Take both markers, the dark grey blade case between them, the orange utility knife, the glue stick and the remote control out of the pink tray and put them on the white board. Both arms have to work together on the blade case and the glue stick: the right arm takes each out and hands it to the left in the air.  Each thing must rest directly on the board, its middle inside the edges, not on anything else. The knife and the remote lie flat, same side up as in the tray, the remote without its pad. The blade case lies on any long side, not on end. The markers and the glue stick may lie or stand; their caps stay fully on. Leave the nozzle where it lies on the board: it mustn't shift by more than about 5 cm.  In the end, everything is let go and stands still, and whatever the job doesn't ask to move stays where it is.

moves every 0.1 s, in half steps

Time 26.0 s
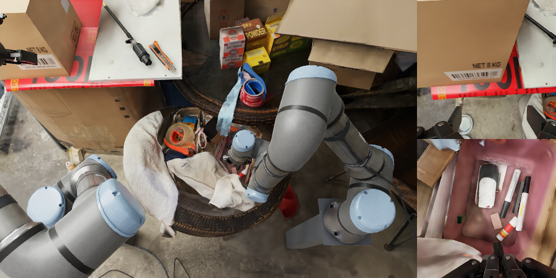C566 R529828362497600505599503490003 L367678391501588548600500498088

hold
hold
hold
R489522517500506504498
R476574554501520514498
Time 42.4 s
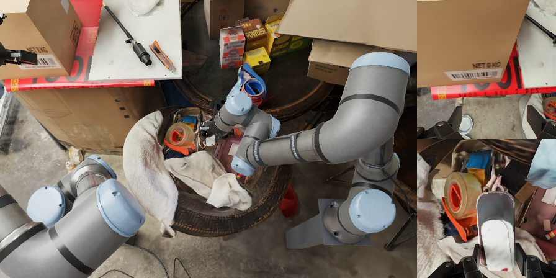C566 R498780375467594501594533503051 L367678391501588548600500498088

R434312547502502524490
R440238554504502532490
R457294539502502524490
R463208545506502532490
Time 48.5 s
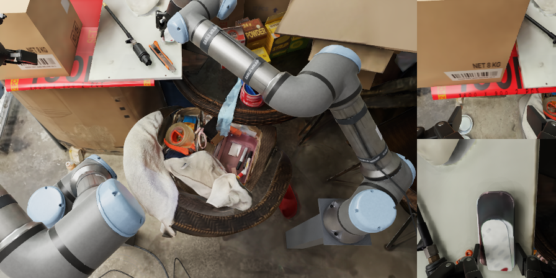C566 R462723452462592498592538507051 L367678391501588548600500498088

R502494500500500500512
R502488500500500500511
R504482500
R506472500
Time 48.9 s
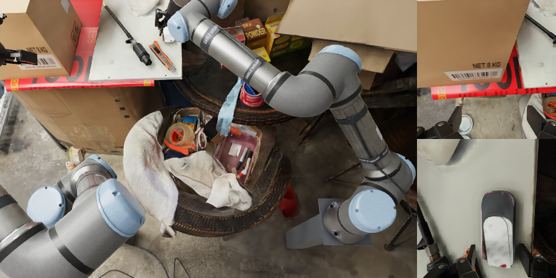C566 R463721452462592498592538507062 L367678391501588548600500498088

R506464500
R508458501
R506462500
R504460500500500500464
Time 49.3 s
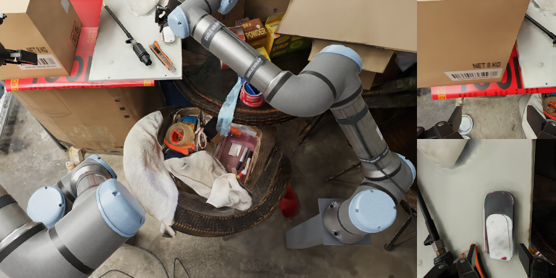C566 R464717452462592498592538507062 L367678391501588548600500498088

R502460500500500500464
R500470500500500500464
R500482500
R500496502500500500477
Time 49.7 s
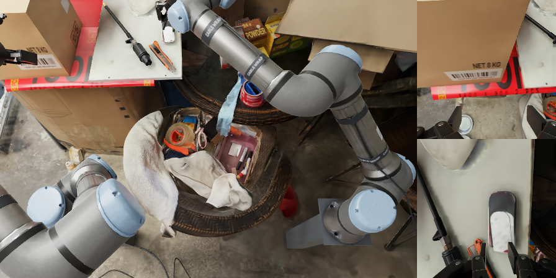C566 R464712452461592498592539507030 L367678391501588548600500498088

R500502502500500500493
R500506502
R498506502
R498506500
R498506500
R500506500
R500506500
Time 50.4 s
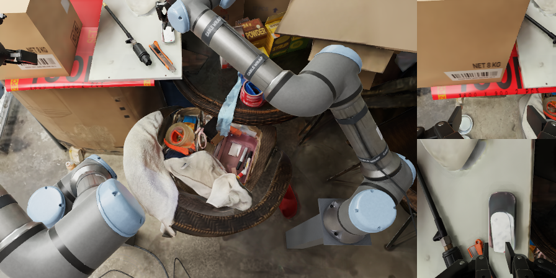C566 R464712453461592499592539507026 L367678391501588548600500498088

hold
hold
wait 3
R502498496
R509502487496504498500
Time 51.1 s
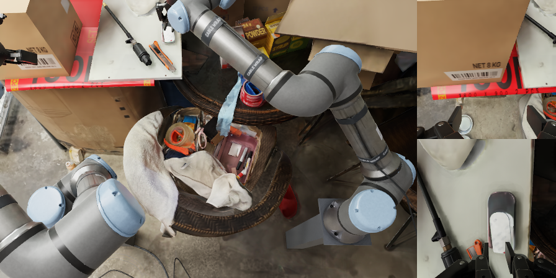C566 R464713452462592498592538507026 L367678391501588548600500498088

R520506471492510497500
R534506450486516495500
R549514427482524493500
R567522407477530488500
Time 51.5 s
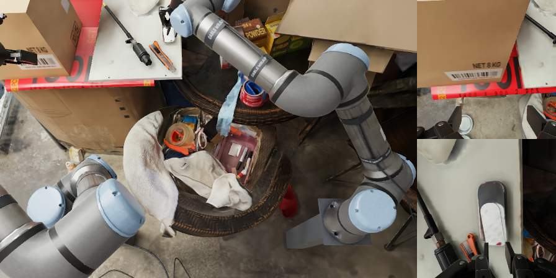C566 R467715447464593496593536499026 L367678391501588548600500498088

R586532386473536486500
R604540369471540484500
R621550354471542482500
R634556343471544480500
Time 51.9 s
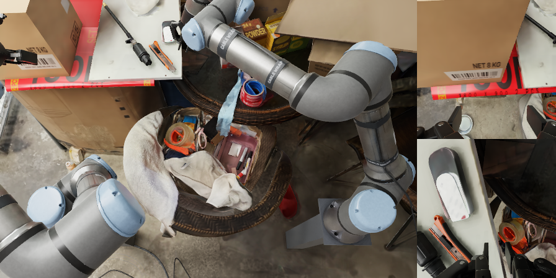C566 R479720433469594490594529480026 L367678391501588548600500498088

R642562338471542480500
R646566340473542480500
R643566348475538480500
R632560361479534482500
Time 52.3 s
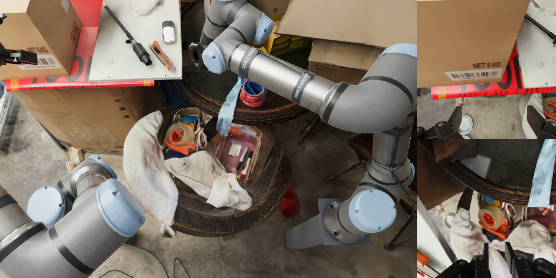C566 R496728414475595484591517461026 L367678391501588548600500498088

R613552384483528485500
R584538412489520489500
R554524444492514493500
R530512466496508496500
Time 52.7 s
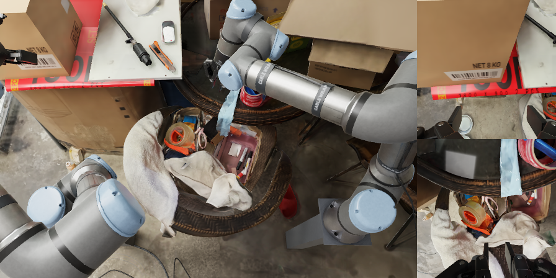C566 R507734402478596481587510452026 L367678391501588548600500498088

R515504483
R507498490
R504496496
R502496498
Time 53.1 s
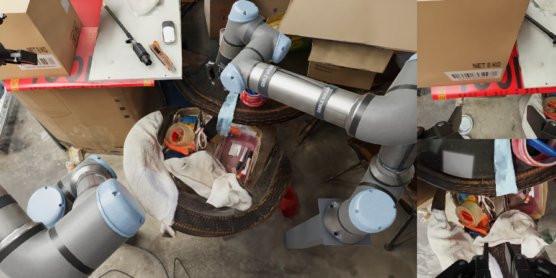C566 R509734401479596480587509451026 L367678391501588548600500498088

R500496500
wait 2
R498524494502498498500
R498588478509492487500
R503680452516482473500
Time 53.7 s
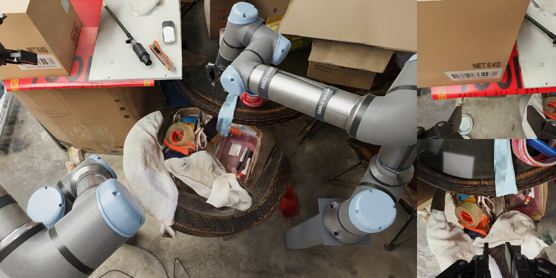C566 R509737400480596482587509452026 L367678391501588548600500498088

R520772421527472458500
R521740429525476464500
R549778409533468454500
R545706429525476466500
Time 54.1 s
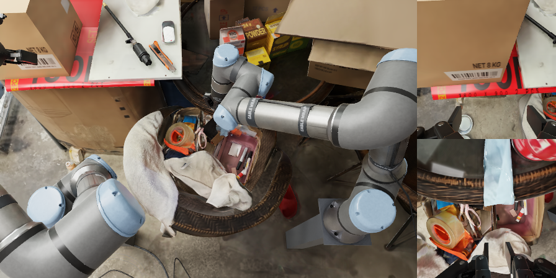C566 R511767391498600491593499462026 L367678391501588548600500498088

R576732413533468460500
R607738407541462455500
R594690424535468464500
R612678426539464463500
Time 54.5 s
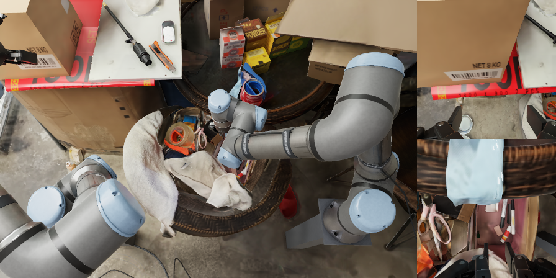C566 R521794380515599507596488474026 L367678391501588548600500498088

R615644438536466469500
R602612451532470474500
R575576467523478482500
R547544481515488489500
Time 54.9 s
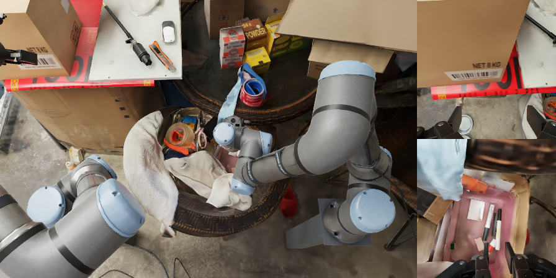C566 R532808374524595522597480484026 L367678391501588548600500498088

R527524490509494493500
R514512495504498496500
R508508499
R504506498
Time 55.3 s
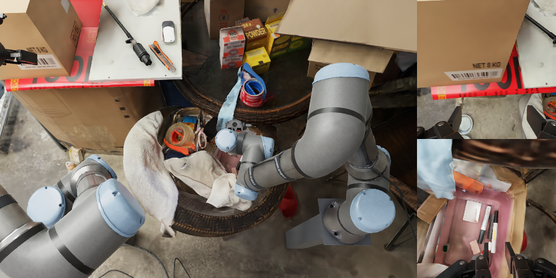C566 R535810373525593525596478485026 L367678391501588548600500498088

R502504500
hold
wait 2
R494520500498502500500
R486572499492512501500
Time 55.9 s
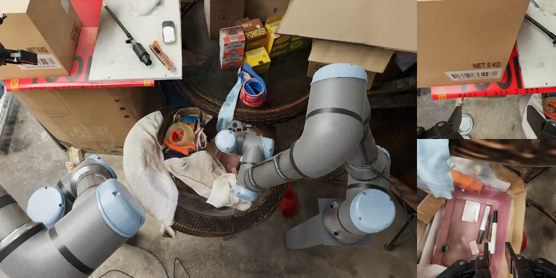C566 R535811373526593525596478485026 L367678391501588548600500498088

R478640498486524501500
R478704494480534503500
R487734491478538502500
R495712490482534501500
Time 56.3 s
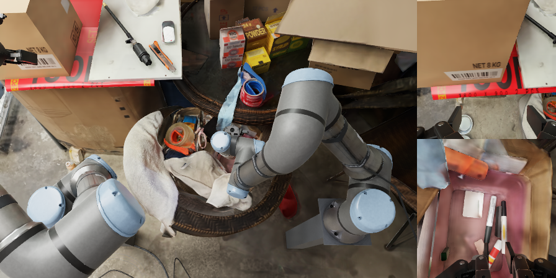C566 R532832373528595515594477475026 L367678391501588548600500498088

R501654490488526501500
R502596494492516499500
R500552496496510500500
R500524498
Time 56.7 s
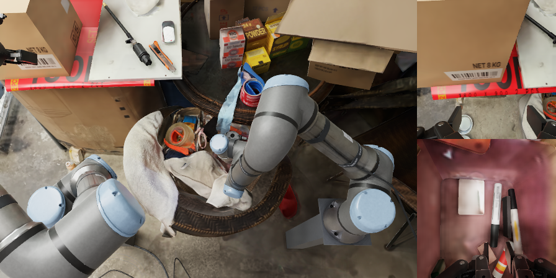C566 R533847372529595509592475468026 L367678391501588548600500498088

R498510500
R498504500
hold
hold
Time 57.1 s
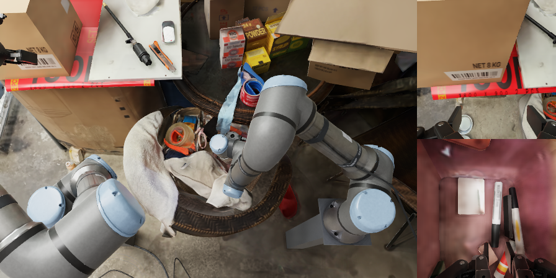C566 R533848372529595508591475467026 L367678391501588548600500498088

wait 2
R506508506
R509518513
R513526519
R517534521
R516536523
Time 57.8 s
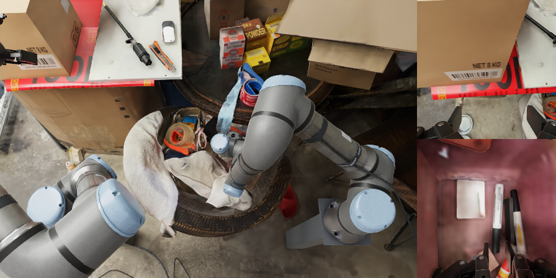C566 R534850374529595508591475467026 L367678391501588548600500498088

R518538525
R518538523
R517540519
R515540515
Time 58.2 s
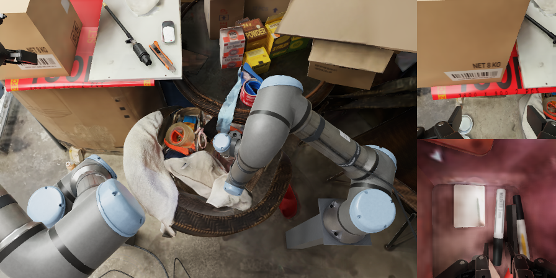C566 R536855376529595508591475467026 L367678391501588548600500498088

R513536509
R512532507
R510524503
R510520503
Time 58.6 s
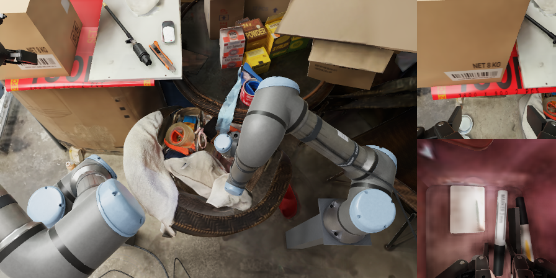C566 R537859377529595508591475467026 L367678391501588548600500498088

R508514501
R506510500
R506508500500500500495
R504506500500500500495
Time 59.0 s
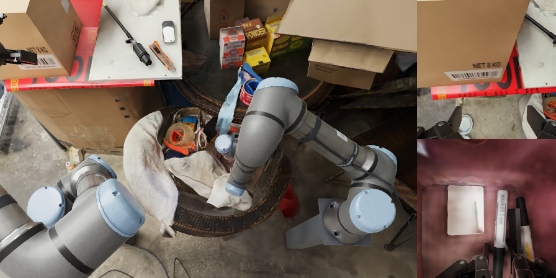C566 R538860377529595508591476467026 L367678391501588548600500498088

R502504500500500500474
R502502500500500500474
R502502500500500500478
R502502500500500500479
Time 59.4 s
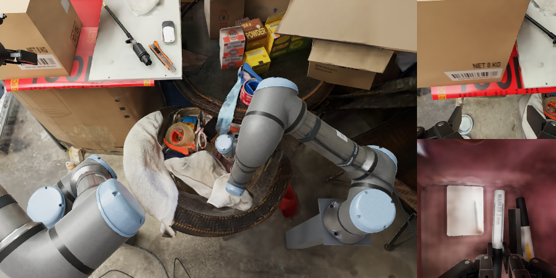C566 R538861377528596508591476467017 L367678391501588548600500498088

R502500500500500500484
R502500500500500500484
R500494500500500500484
R498488500
R492478495
R488468493
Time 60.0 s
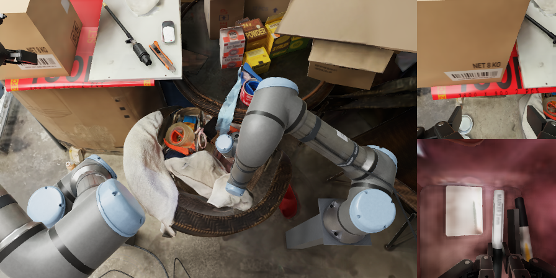C566 R538860377529595508591475467016 L367678391501588548600500498088

R484464493
R481462487
R479462480
R478462476
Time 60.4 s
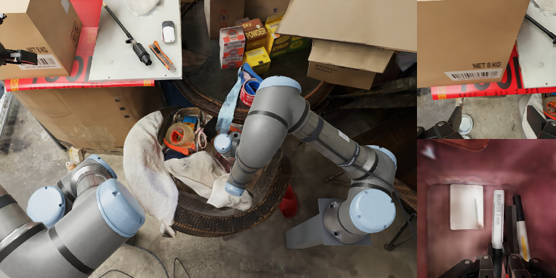C566 R536856376529595508591475467016 L367678391501588548600500498088

R476462474
R478466476
R483474483
R487482489
